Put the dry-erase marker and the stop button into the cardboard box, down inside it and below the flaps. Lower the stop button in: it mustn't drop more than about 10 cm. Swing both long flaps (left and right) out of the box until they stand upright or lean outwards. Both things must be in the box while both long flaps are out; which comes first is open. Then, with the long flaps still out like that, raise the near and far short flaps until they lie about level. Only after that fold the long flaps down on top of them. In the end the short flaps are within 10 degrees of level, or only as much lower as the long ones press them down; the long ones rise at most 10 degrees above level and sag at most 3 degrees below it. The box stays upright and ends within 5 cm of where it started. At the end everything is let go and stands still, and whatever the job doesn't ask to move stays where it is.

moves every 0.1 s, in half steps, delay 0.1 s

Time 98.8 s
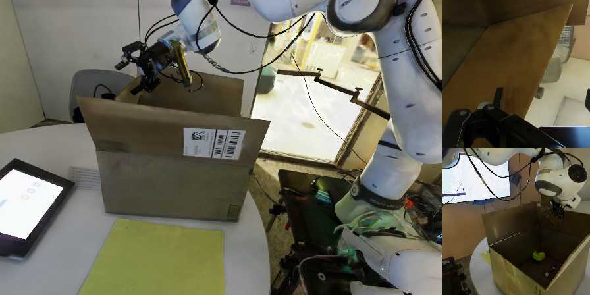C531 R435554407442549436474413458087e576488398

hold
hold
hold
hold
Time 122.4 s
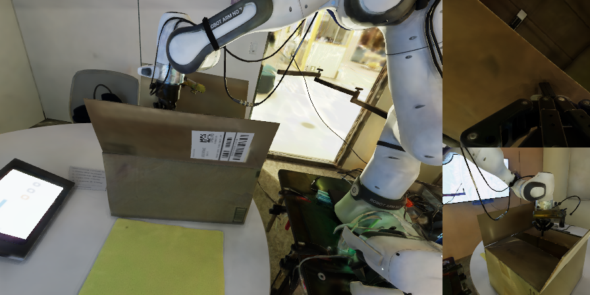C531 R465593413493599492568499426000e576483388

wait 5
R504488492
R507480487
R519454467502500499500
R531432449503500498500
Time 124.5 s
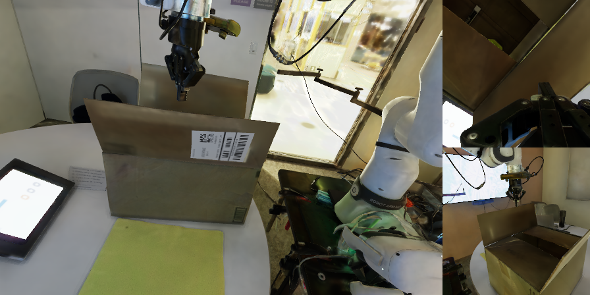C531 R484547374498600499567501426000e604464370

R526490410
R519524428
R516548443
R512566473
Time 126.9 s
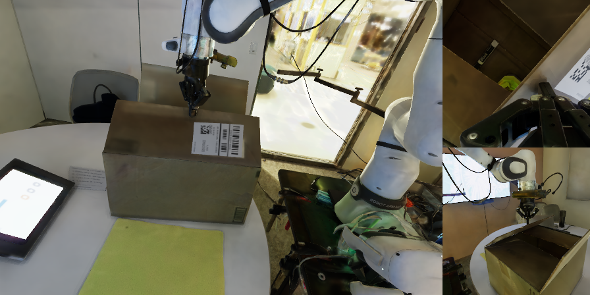C531 R488571406501600501565500424000e598467378

R485574545498492501500
R489560534497492500500
R491560527497494500500
R490558523498494501500
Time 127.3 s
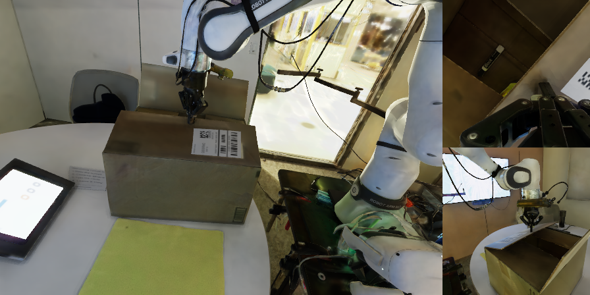C531 R487582412501600501565500424000e593469380

R491556517498492501500
R492558516498492501500
R496536521498492501500
R497512528500494503500
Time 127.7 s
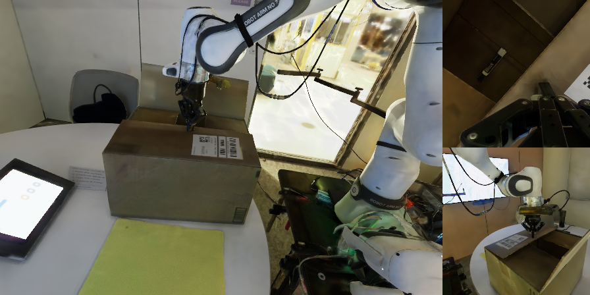C531 R487590414500600501566500425000e590471382

R501478550499494506500
R505452570502494509500
R509426595502492512500
R512406611503492513500
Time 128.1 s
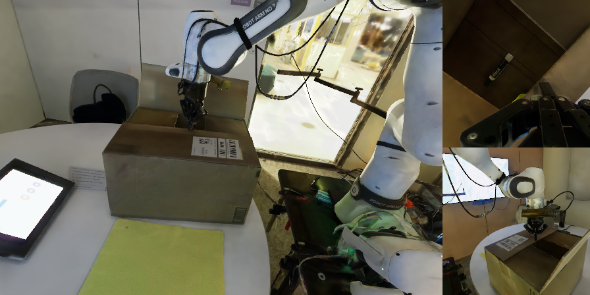C531 R487587423498600502566504425000e591471384

R514396617502492516500
R514392614502494516500
R513396610500494516500
R512398605498494514500
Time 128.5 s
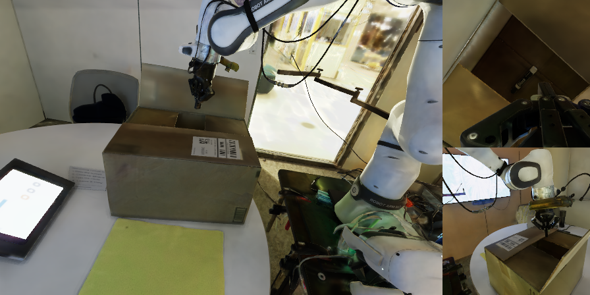C531 R490573442489599508565513425000e597468386

R511400607498494514500
R511400607498492514500
R510400605497492512500
R510402605496492514500
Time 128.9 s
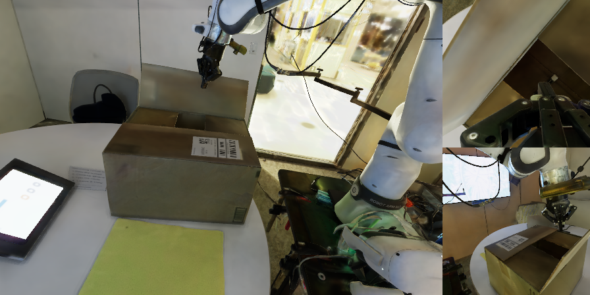C531 R493561458483598511564520426000e601467387

R503420597496492511500
R498438591495492509500
R490456584495492507500
R481480585494492505500
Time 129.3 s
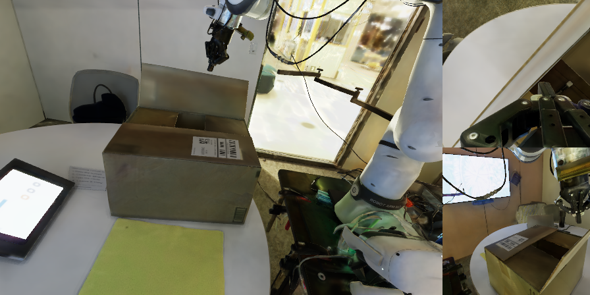C531 R496548474478597513562525426000e602467390

R474500590492490503500
R472510581491490502500
R473536565493490501500
R472558548493492501500
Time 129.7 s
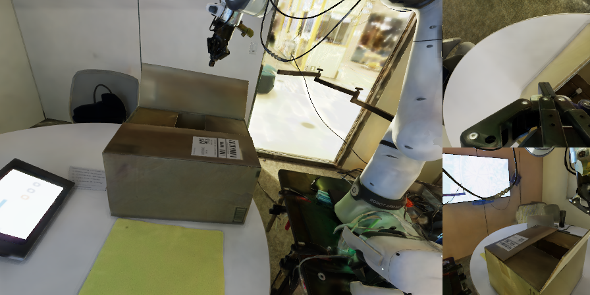C531 R496548487477596513562525426000e598471396

R474568516493492501500
R475570494492492503500
R478544459494492502500
R484522426494492502500
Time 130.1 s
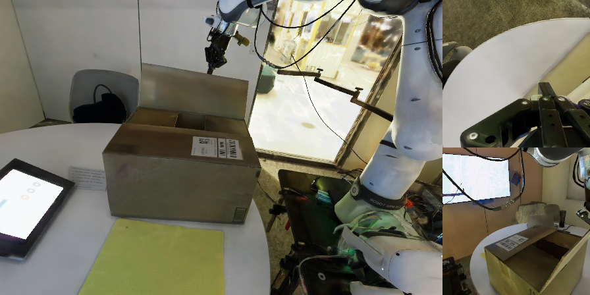C531 R495559490479597512563523426000e594474399

R487502429494492502500
R495488414494494499500
R504482405493498498500
R509482393492500493500
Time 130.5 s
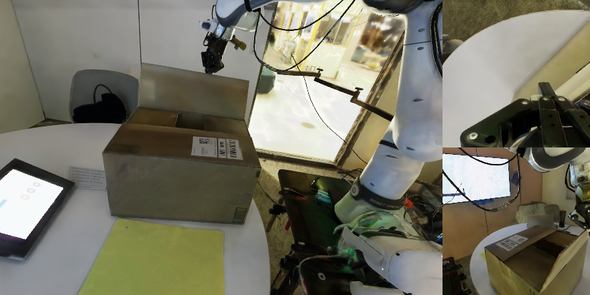C531 R493560481479597510565521427000e595473396

R512488383493500491500
R515496378493498488500
R518502378492498486500
R519502408493498491500
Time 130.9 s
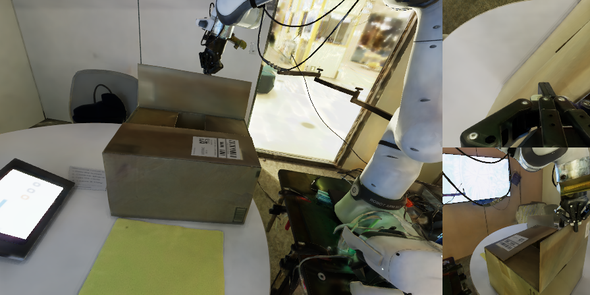C531 R493559466483598508566517427000e597470391

R520510413493500491500
R520518413493500488500
R520528403493500485500
R516520421494498489500
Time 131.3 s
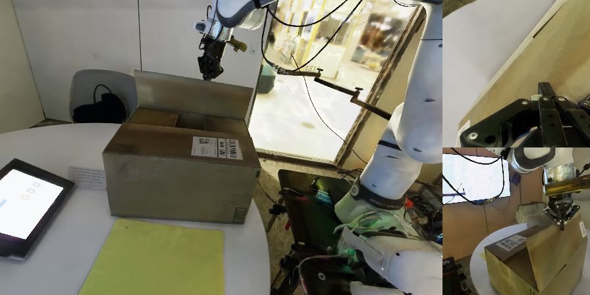C531 R494562456487599506566514426000e599468388

R514530422494498489500
R515538426494498489500
R514548422493500488500
R511538437494500489500
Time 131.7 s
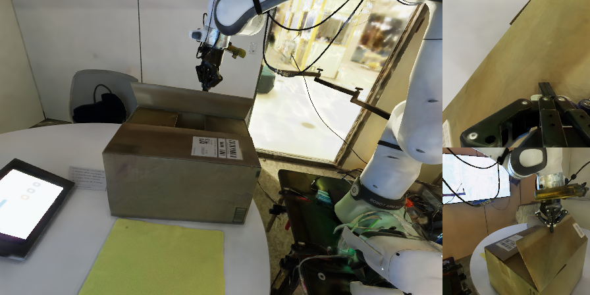C531 R495569445492600503567508426000e599467385

R508546443495500491500
R506554449495500491500
R503562452497498490500
R497556461497498492500
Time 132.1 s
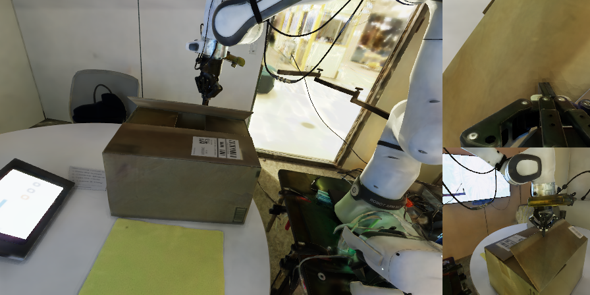C531 R497576437497600501567503426000e598468385

R495554471
R494546479
R493540485
R493532488499500498500
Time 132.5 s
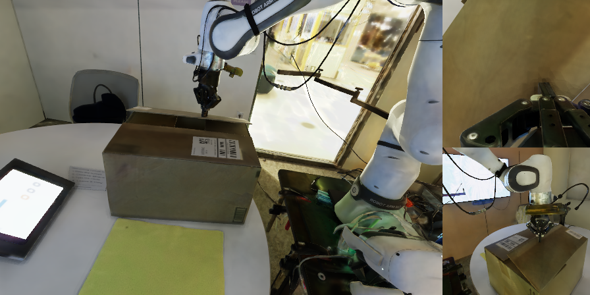C531 R497583433499600500568501426000e596469385

R493526488
R491522489
R493522491
R493522491
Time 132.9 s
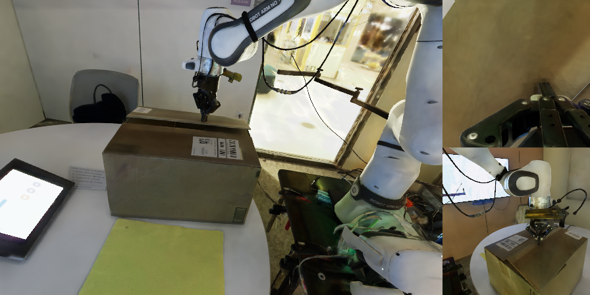C531 R497587432500600500568500426000e594470385

R493522491
R493520491
R491514492
R492508493
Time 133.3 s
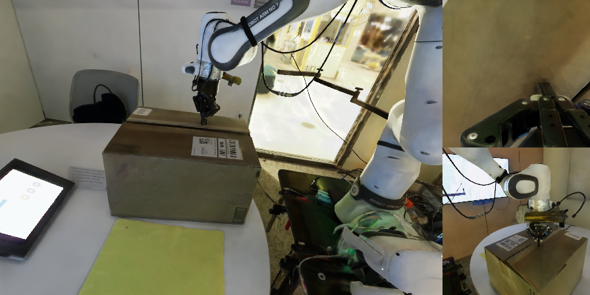C531 R497589432500600500568500426000e593470386

R492504493
R491502495
R491502495
R492502496
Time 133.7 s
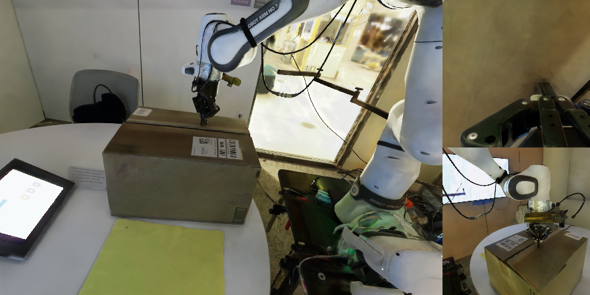C531 R497590431500600500568500426000e593470386

R494502499
R497502502
R497500505
R497500505
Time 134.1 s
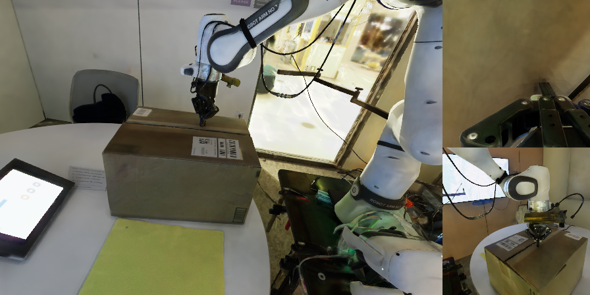C531 R496590430500600500568500427000e593470386

R498498504
R497498502
hold
hold
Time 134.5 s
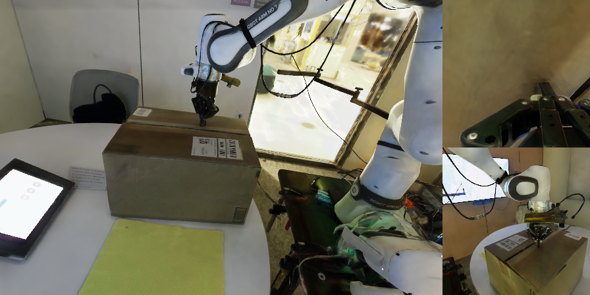C531 R496590431500600500568500426000e593471386

hold
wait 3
R500488497
R501478494
R496450485503496498500
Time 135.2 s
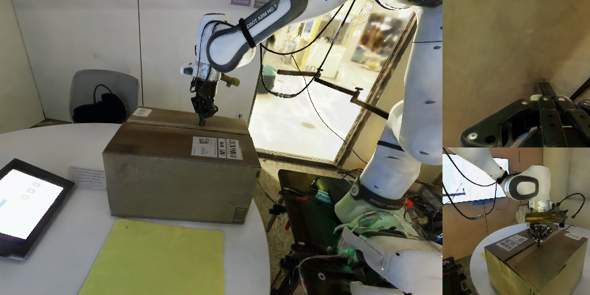C531 R495590431499600500568501426000e593470386

R497426477506494498500
R490426449509492498500
R484434426510490497500
R490454426509492498500
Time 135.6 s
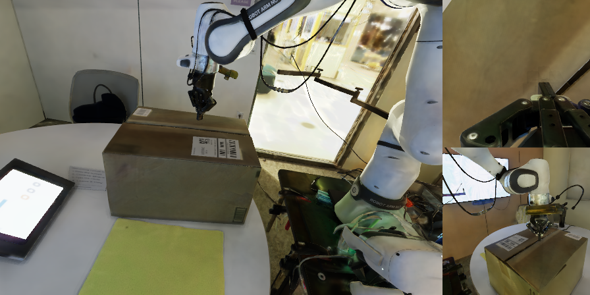C531 R492581427499600504571503429000e594469384

R489476419510492497500
R488490418510490497500
R487498413512490496500
R495498433510492497500
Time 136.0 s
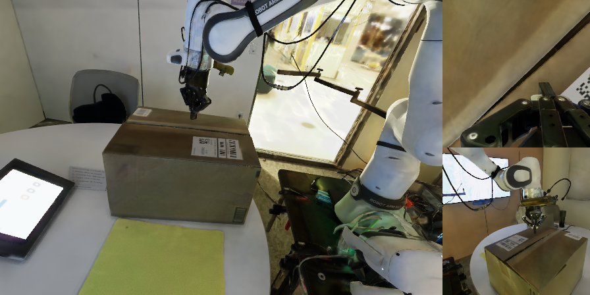C531 R488579417499600509574507433000e595468380

R494500431510492497500
R491502431510490497500
R485504420513490497500
R490504436510492497500
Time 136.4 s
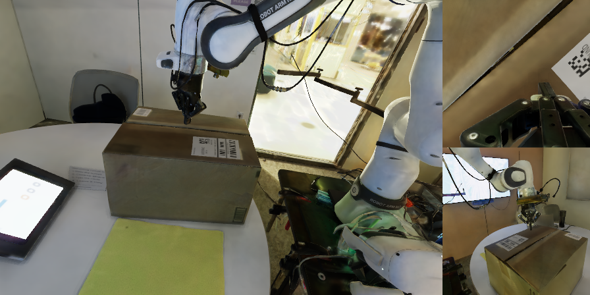C531 R484578405499599515578510439000e594468377

R486506432510492497500
R482506430510492497500
R476506422513490497500
R481504438510492497500
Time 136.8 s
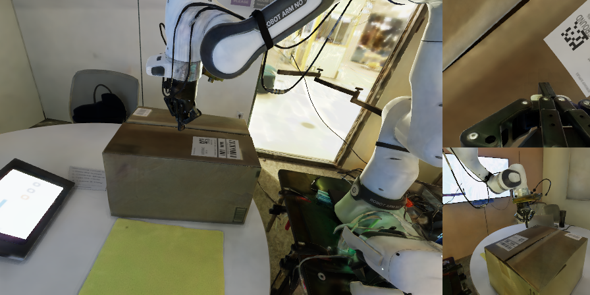C531 R481579396498598520581513443000e592469374

R478504433510492497500
R476504432512492496500
R472504423512490496500
R479504438509494495500
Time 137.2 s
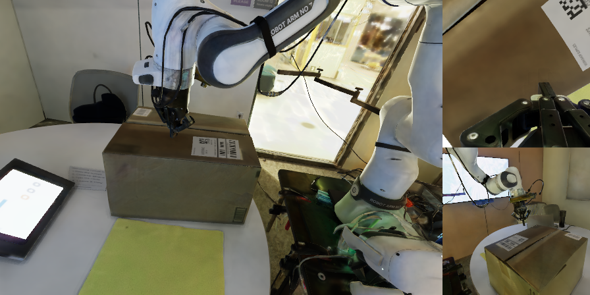C531 R477580385497597525584516448000e590470371

R476508435510492497500
R473510434513492497500
R472512430515490496500
R474532429515490496500
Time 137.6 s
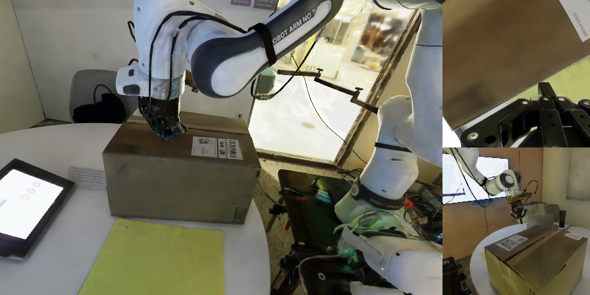C531 R473580375496595530587519454000e586473368

R475548433516488495500
R484574457515490496500
R490590475515490496500
R495576491510494497500
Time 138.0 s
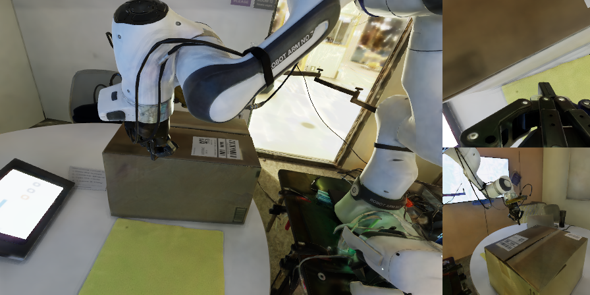C531 R470589365495592538590521462000e579477365

R493578498509492498500
R491580502508492501500
R494564502507494502500
R496558508506494501500
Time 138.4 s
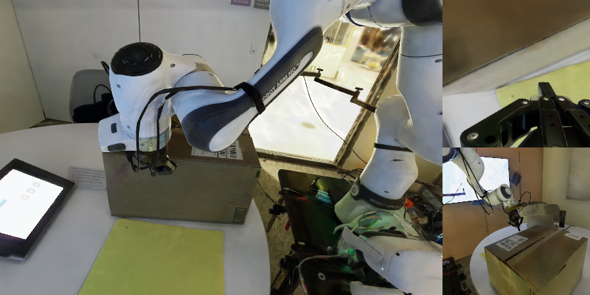C531 R470599365495591541592521466000e575482364

R497550515506494501500
R495532529504496502500
R493518539
R495508545
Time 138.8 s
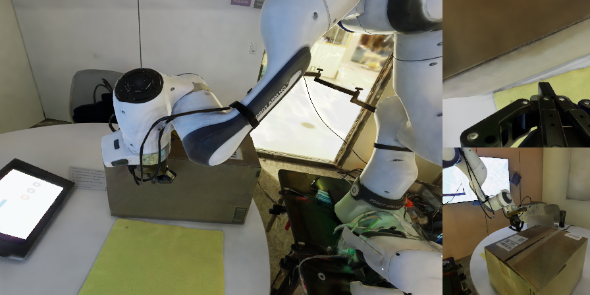C531 R469607368494590543592521468000e571485364

R496502549
R497500548
R500502541
R502502534
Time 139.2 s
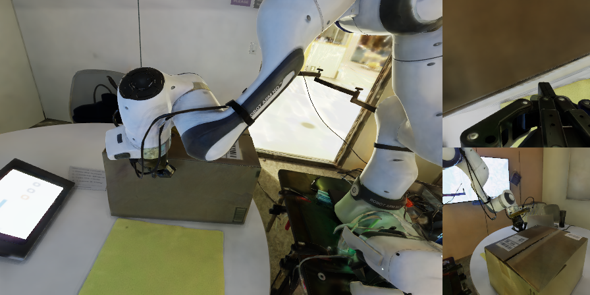C531 R467607374493590544591523466000e571485365

R505502529500494497500
R506502533502494496500
R506504536502494496500
R507504541502496496500
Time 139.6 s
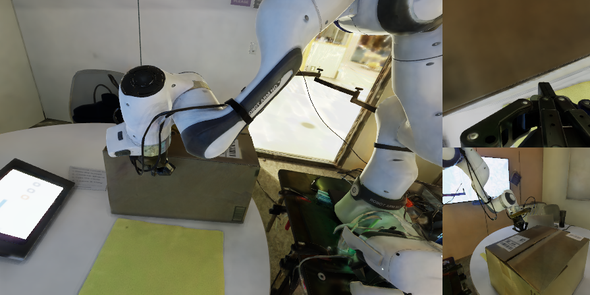C531 R467607376493590543591523467000e571485366

R506504543
R506504543
R506504536502494496500
R508504529502494496500
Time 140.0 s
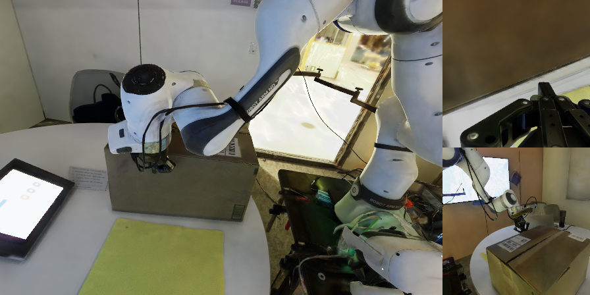C531 R467607379493590543591523466000e571485367

R509504524500494497500
R507504522500494497500
R509504521500494497500
R509504521500494497500
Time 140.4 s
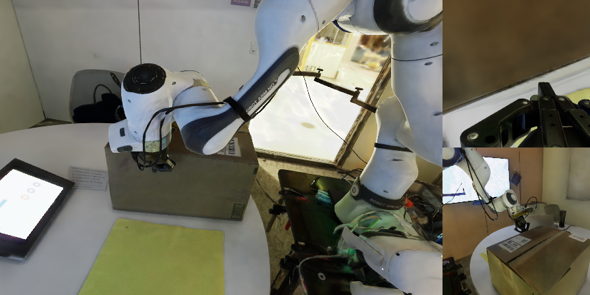C531 R466607380493590543592523467000e571485367

R509504518
R510502513
R509500505
R507498499
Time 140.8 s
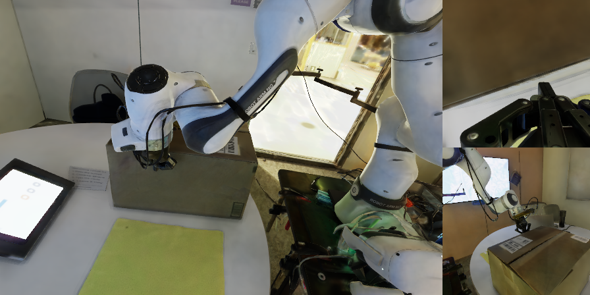C531 R467607382493590543592522469000e571485368

R508496497
R506496495
R505496496
R505494496
R505494496
R503494495
R502494496
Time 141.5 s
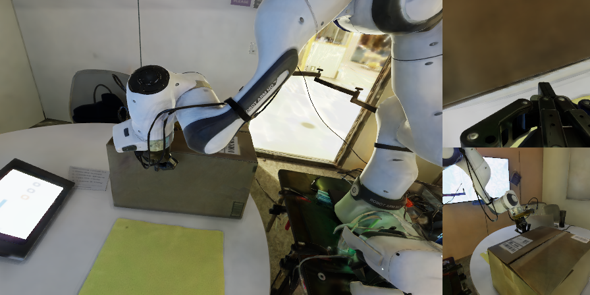C531 R468608383493590543593522469000e571485368

R501496494
R499498496
R499500496
R499500496
